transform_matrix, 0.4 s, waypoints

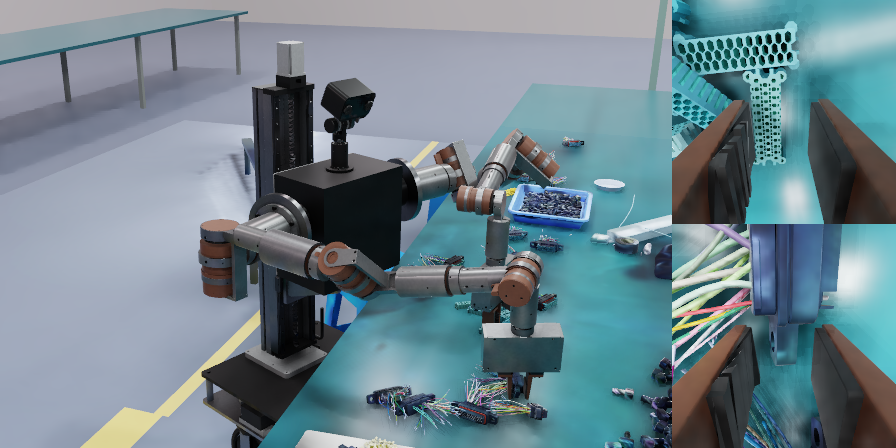R 743 -188 26, -8 16 -98, 76 65 5, 24. L 553 -4 35, 0 0 -100, 21 -98 0, 23. Base. Camera 1446 -1396 861, -66 67 -34, 71 70 0
right matrix: -0.644 0.761 -0.077 0.743 0.746 0.647 0.159 -0.188 0.170 0.045 -0.984 0.026; gripper: 0.024
left matrix: 0.977 0.212 0.001 0.553 0.212 -0.977 -0.004 -0.004 0.000 0.004 -1.000 0.035; gripper: 0.023
base: 0.000 0.000 0.000

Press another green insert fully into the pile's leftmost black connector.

right matrix: -0.643 0.762 -0.076 0.743 0.747 0.646 0.157 -0.189 0.168 0.044 -0.985 0.024; gripper: 0.023
left matrix: 0.976 0.218 0.003 0.555 0.218 -0.976 -0.001 -0.008 0.003 0.001 -1.000 0.029; gripper: 0.022
